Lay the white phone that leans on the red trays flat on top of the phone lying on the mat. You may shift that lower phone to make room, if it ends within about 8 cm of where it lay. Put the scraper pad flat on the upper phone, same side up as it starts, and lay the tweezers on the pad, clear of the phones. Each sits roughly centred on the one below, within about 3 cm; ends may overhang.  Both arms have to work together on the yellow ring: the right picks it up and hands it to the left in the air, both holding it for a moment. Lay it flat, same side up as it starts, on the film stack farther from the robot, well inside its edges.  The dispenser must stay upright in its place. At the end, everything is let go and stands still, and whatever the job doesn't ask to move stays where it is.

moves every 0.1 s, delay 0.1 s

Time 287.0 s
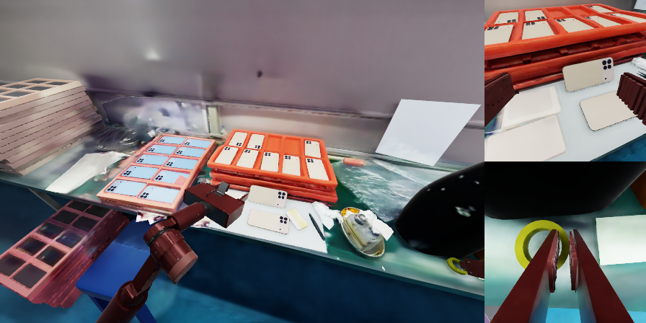C540 R683652298510586550598500480008e645627185 L492615346547546575585499448092e413643239 E500540

hold
hold
hold
R492485504501499500500e505497503
R470449511505495501500e516491510
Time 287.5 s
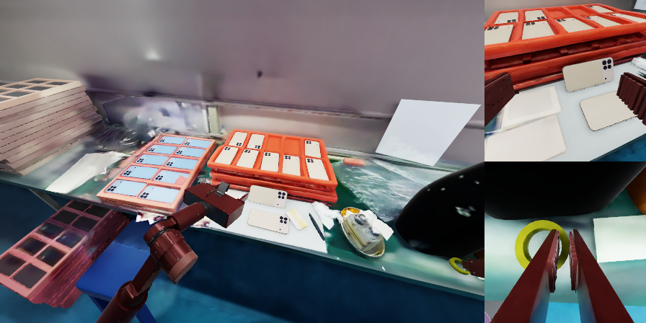C540 R683650298510586550598500480008e647626186 L492615346547546575585499448092e413643239 E500540

R446417511507490501500e526485516
R433412501506486499500e531480519
R437429488503486497500e528479517
R459459486501491497500e518486511
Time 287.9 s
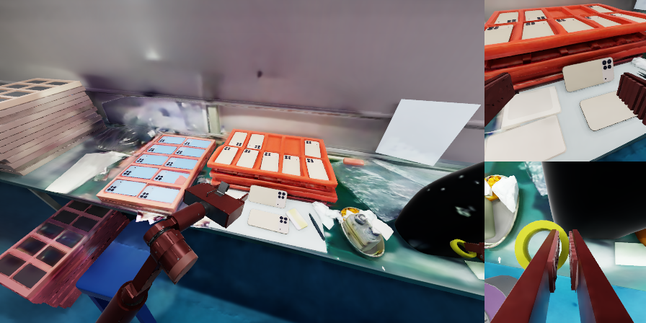C540 R659619299501582557600502496008e656621191 L492615346547546575585499448092e413643239 E500540

R485486494501497498500e506495504
R498498499
R500500500
hold
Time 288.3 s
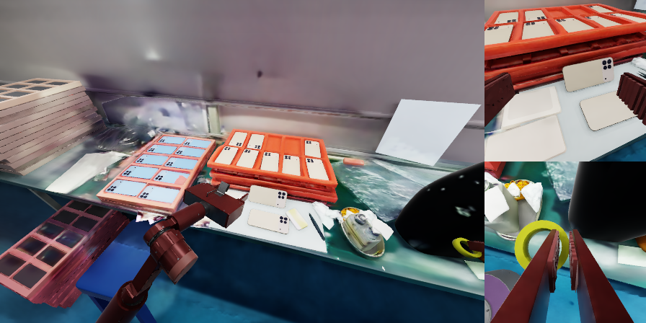C540 R652611297500581558600499501008e659618194 L492615346547546575585499448092e413643239 E500540

hold
R497502503500499501500e499502503
R489508511500497502500e494509511
R478515522501495504500e487519521
R465520532502492506500e479526531
R452521542502488506500e473529542
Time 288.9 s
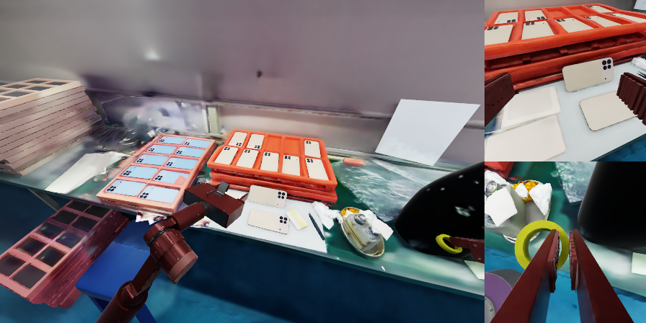C540 R645616303493581558600504507008e655623201 L492615346547546575585499448092e413643239 E500540

R440518550503486505500e470527551
R430511554505484503500e467523556
R423504554505482501500e466517560
R421497551505482500500e467510562
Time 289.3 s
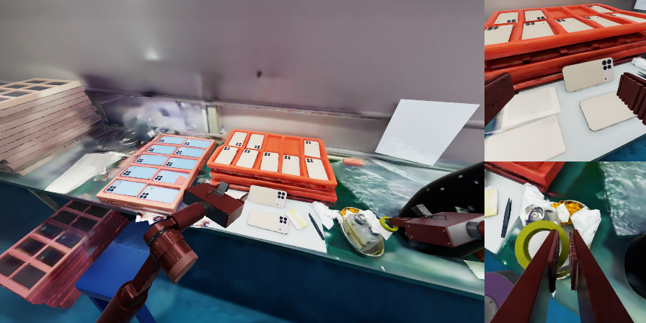C540 R618623324475577558595508529008e643633221 L492615346547546575585499448092e413643239 E500540

R424492545506482498500e469504557
R434489535506485496500e474499548
R450489525505489496500e481496537
R471492515503493498500e489497522
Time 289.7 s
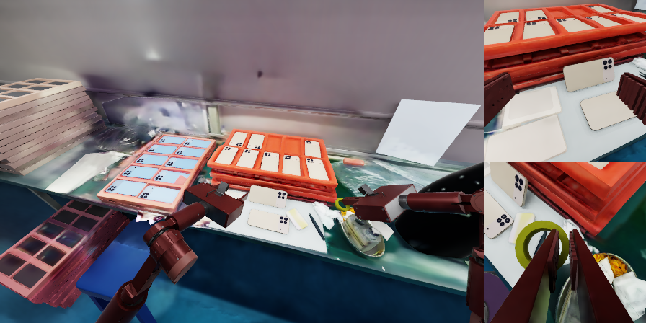C540 R591621339465574557587503550008e632636242 L492615346547546575585499448092e413643239 E500540

R489497505e496498509
hold
hold
hold
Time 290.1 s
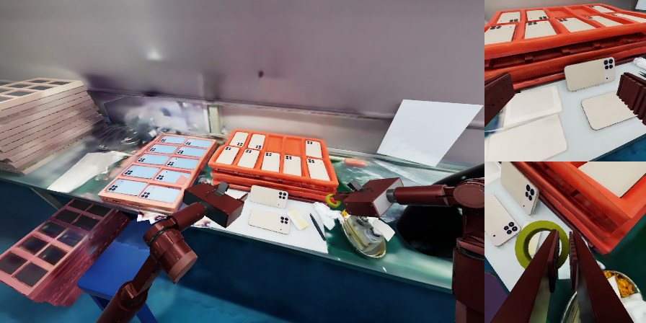C540 R584619343463574556583500555008e629635247 L492615346547546575585499448092e414643240 E500540

hold
L510500500501503500500e501499504
L536498500503509500500e504495512
L568497499505516500500e510491523
L591497496507521500500e513486531
L605499489508524499500e517481537
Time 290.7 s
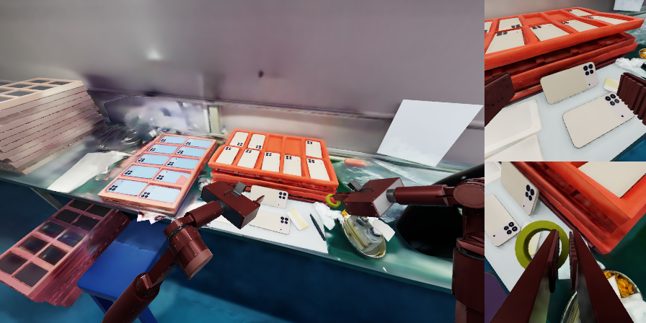C540 R584619343463574557583500555008e629635247 L512615346559542569575503434092e416640246 E500540

L607500485508525498500e518477539
L602504483508524498500e520473540
L590506485508521498500e520471538
L573508491508516498500e519470535
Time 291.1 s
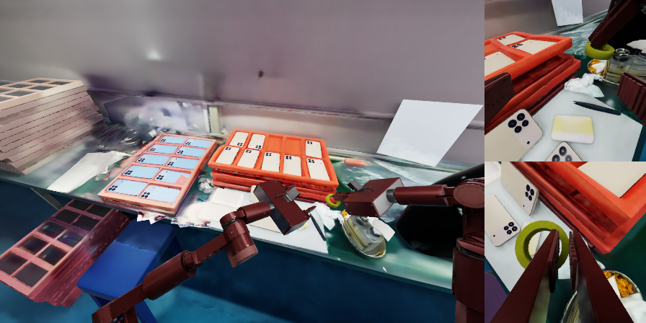C540 R584619343463574557584500555008e629635247 L557617339582533547546511412092e423631262 E500540

L556507499507512498500e517471529
L540506504506509498500e515475523
L526503507504505498500e510481517
L514501505503502499500e506488510
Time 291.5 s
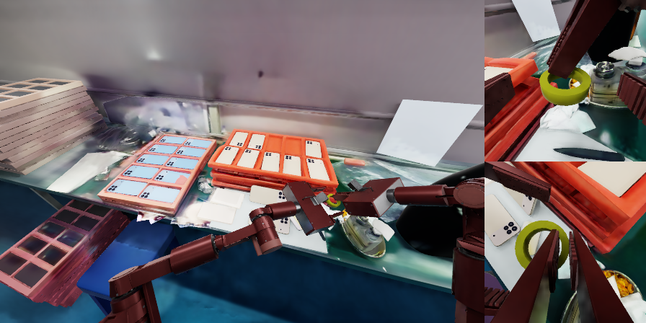C540 R584619343463574557583500555008e629635247 L580620339590527535531518407092e430620273 E500540

L504500503e502496504
hold
hold
hold
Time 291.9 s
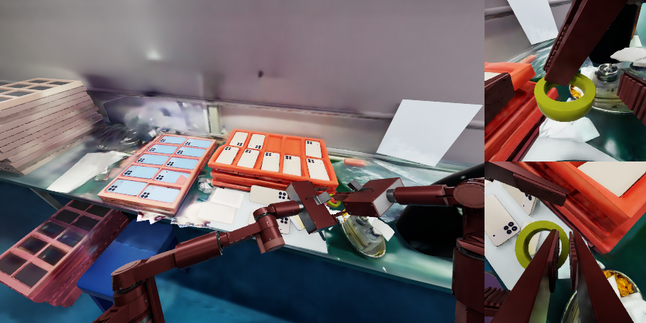C540 R584619343463574557583500555008e629635247 L582620340590526535530520407092e431617275 E500540

hold
L502498500500500500465
L503497501500500500465
L502498500500500500468
L501499500500500500478
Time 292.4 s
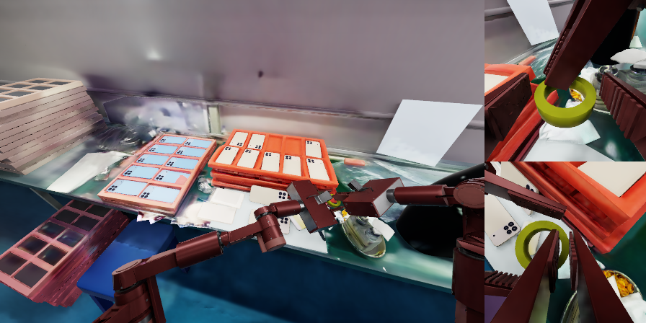C540 R584619343463574557583500555008e629635247 L583619340590526535530520407054e432617276 E500540

L500500500500500500492
L500500500500500500492
L500500500500500500493
hold
hold
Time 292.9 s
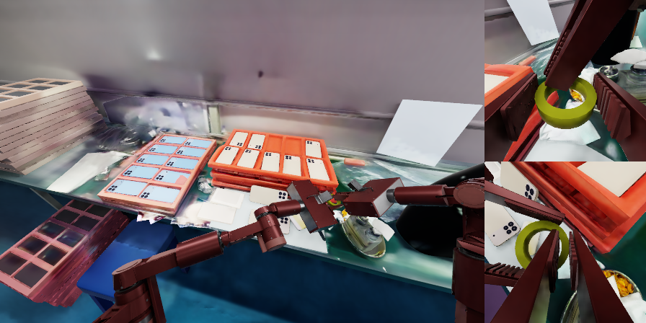C540 R584619343463574557584500555008e629635247 L583619340590526535530520407047e432617276 E500540

hold
hold
R500500500500500500520
R500499501500500500520
R500500500500500500506
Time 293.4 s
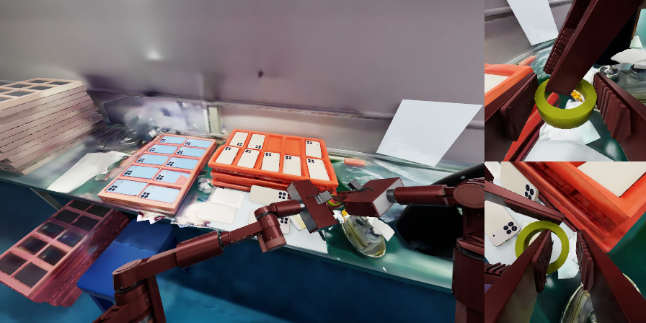C540 R584619343463574557584500555024e629635247 L583619340590526535530520407047e432617276 E500540

hold
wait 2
R501494499
R501488498
R501490499
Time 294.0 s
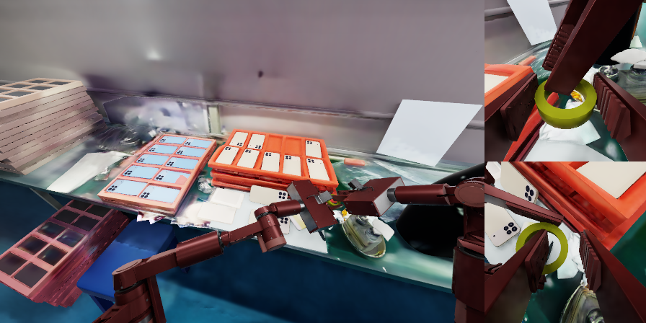C540 R584618343463574557584500555027e629634248 L583619340590526535530520407047e432617276 E500540

R502490501
R504488502
R504488502
R502493501
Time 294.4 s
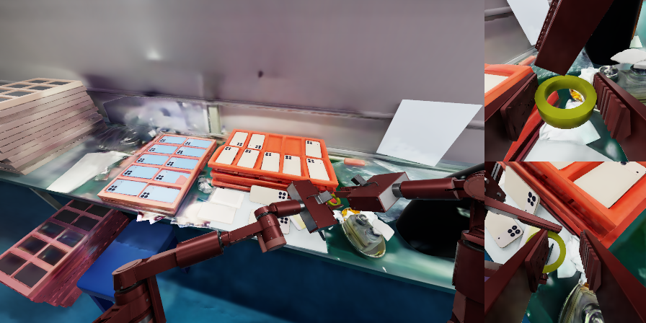C540 R585613343463573557583500555027e629633252 L583619340590526535530520407047e432617276 E500540

R500498500
hold
hold
L496500502499499500490e499503497
L485501508498496498490e493512491
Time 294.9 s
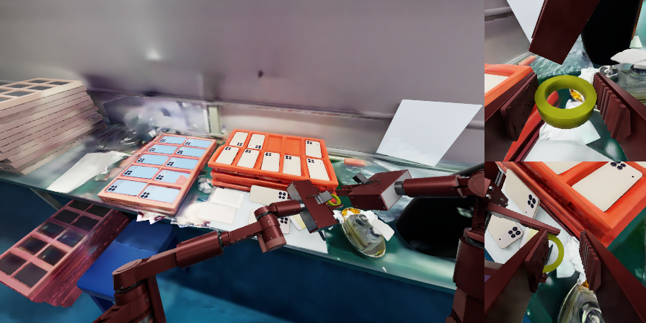C540 R585612344463573557583500555027e629632253 L582619340590526535531520407047e432618275 E500540

L469503515496492496490e486522482
L451507524494487495490e480530473
L433512532493483494490e475535464
L415518536494480495490e472537455
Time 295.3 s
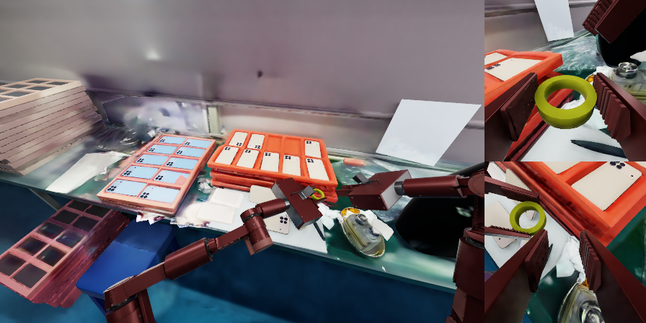C540 R585612344463573557583500555027e629632253 L566620348586522547545511412046e426627266 E500540

L398525538493476496490e470536449
L385529535493474497490e470532445
L378532529495474499490e471527444
L381531519496475501490e474520447
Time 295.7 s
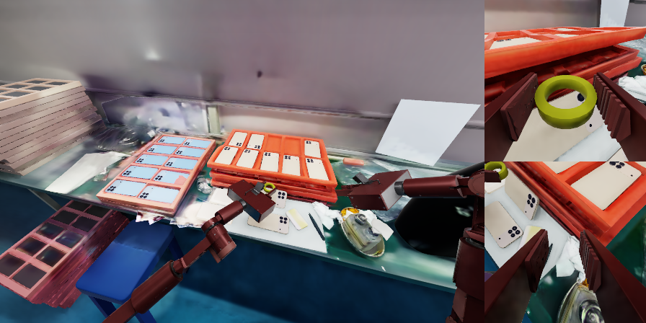C540 R585612344463573557583500555027e629632253 L521629365565523572574500433046e414641245 E500540

L393527511497478502490e478514454
L418521503497484502490e484508465
L451512500498490502490e491504479
L482505499500496501490e496501492
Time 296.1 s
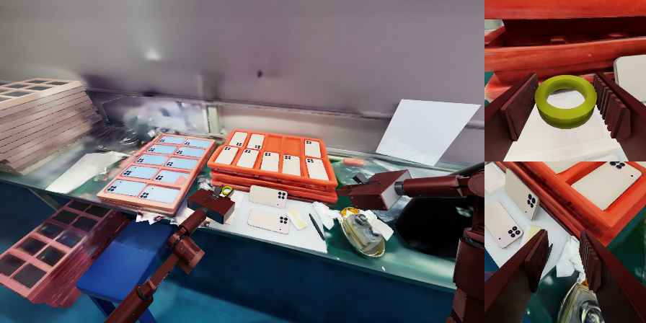C540 R585612344463573557583500555027e629632253 L480640369541528587591499458046e405647228 E500540

L498501499
hold
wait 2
L500506502
L501512504
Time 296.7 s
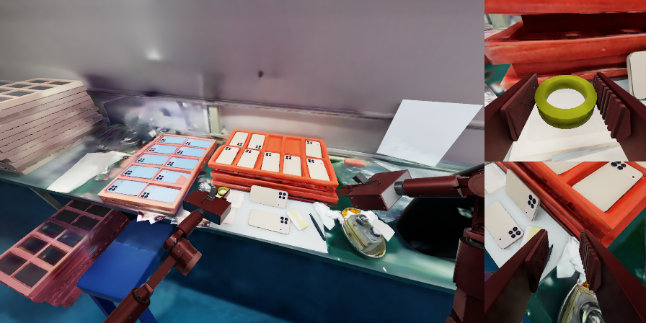C540 R585612344463573557583500555027e629632253 L478640369539528588591500459046e404647226 E500540

L501513505
L501513504
L501513504
L501512504
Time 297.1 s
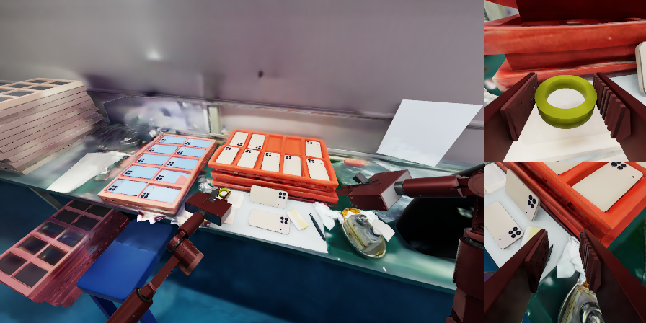C540 R585612344463573557583500555027e629632253 L478645371539528588591500459047e405647226 E500540

L501511504
L501509503
L500508502
L500508501e496500501
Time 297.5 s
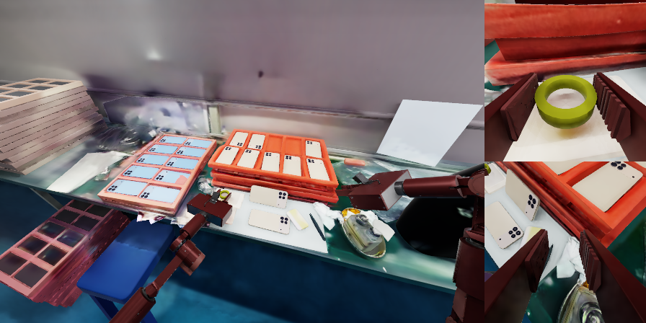C540 R585612344463573557583500555027e629632253 L478650372539528588591500459047e406647226 E500540

L500506500e496500502
L500503500500500500518
L500501500500500500518
L501500500500500500506
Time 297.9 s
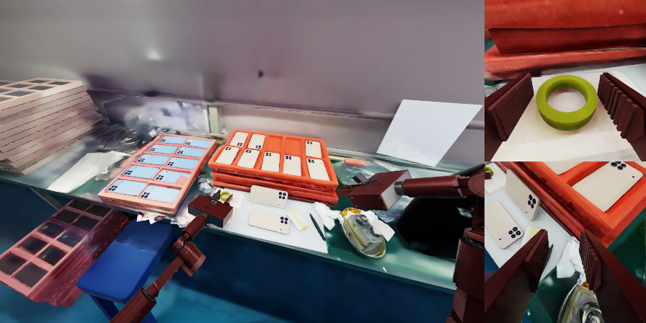C540 R585612344463573557583500555027e629632253 L479652372539528588591500459060e406647226 E500540

hold
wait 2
L500494499
L499488498
L500486497
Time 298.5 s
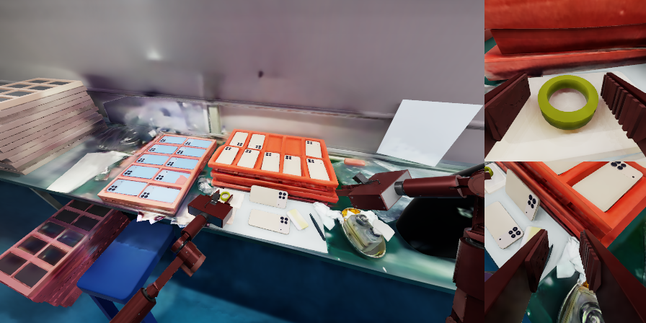C540 R585612344463573557583500555027e629632253 L478651372539528588591499460063e406647226 E500540

L499487497
L499487498
L500491499
L500497499
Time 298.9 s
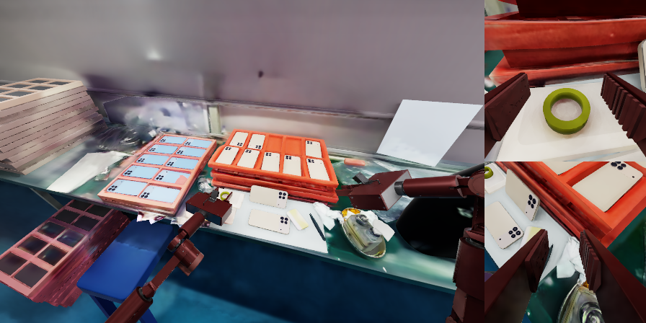C540 R585612344463573557583500555027e629632253 L478646371539528588591499460063e404647227 E500540

hold
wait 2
L502497501500501501500e498499505
L507490503500503503500e496497514
L514480504500507505500e493494525
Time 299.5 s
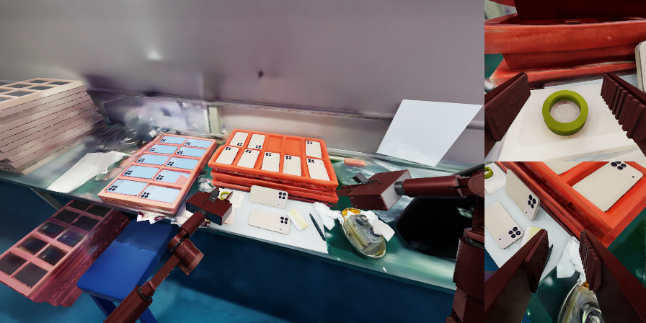C540 R585612344463573557583500555027e629632253 L479644371540529587591501458063e403646229 E500540

L521472502500510508500e490491534
L526469498500513511500e487487541
L530470491501517514500e486483545
L531473484501519515500e485480545
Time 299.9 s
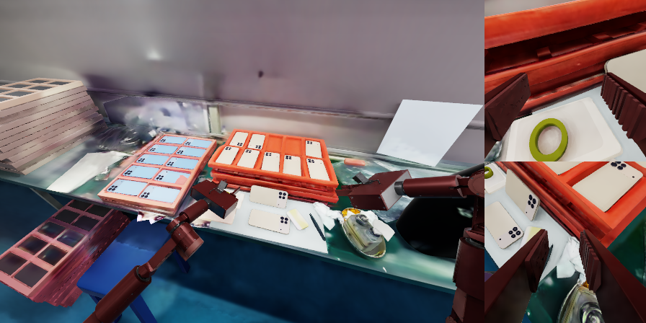C540 R585612344463573557583500555027e629632253 L489633370550536579581514443063e399642243 E500540

L528477478501519516500e486477543
L524483474501519516500e488477539
L518488474501518515500e489479532
L512492479501514512500e492483524
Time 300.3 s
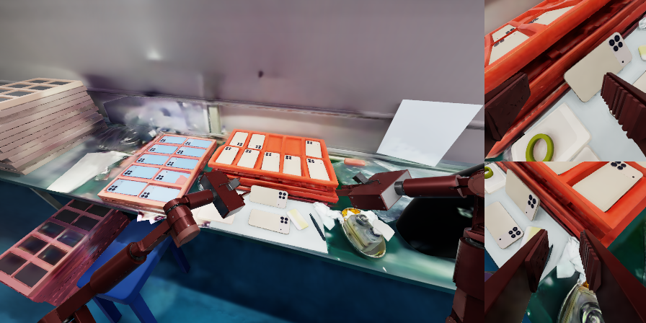C540 R585612344463573557583500555027e629632253 L501625360561548563555531423063e393633260 E500540

L506495487501508507500e495489514
L501498495500503502500e497496505
hold
hold
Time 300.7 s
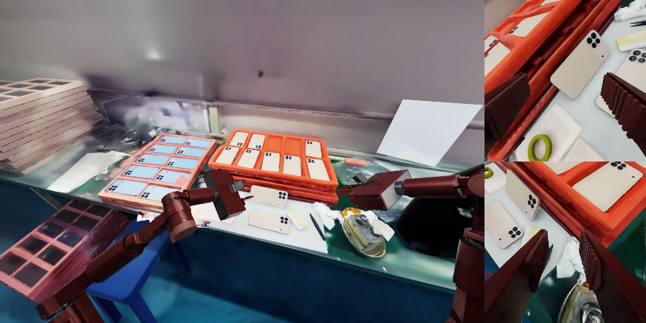C540 R585612344463573557583500555027e629632253 L503624355563553557543536418063e391629266 E500540

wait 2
L504504501499501502500e503498503
L512515501497504505500e511494511
L521527501493507510500e520488519
L530534497490511514500e530481528
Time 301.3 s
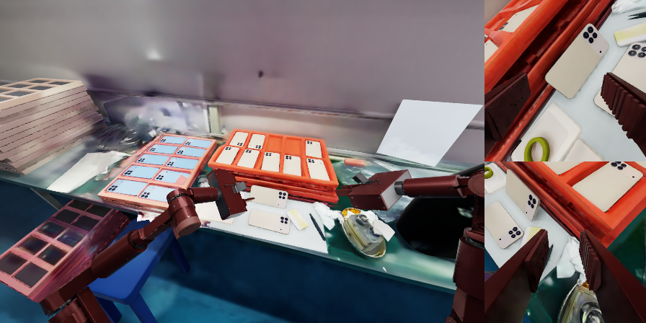C540 R585612344463573557583500555027e629632253 L506629355561559552538536415063e394626269 E500540

L534536493489514516500e536474532
L532535488488516518500e540468532
L528528483487518518500e543462531
L523519481487518517500e543459528
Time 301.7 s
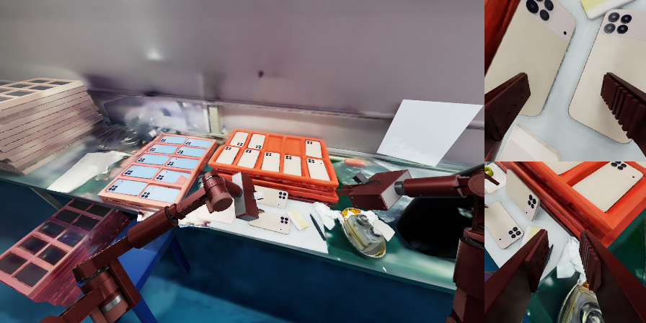C540 R585612344463573557583500555027e629632253 L519645351552581526508525404063e409615282 E500540

L518509479488517516500e542458523
L512502480489515513500e539461517
L508496481490513510500e532466511
L505494486493509507500e524473507
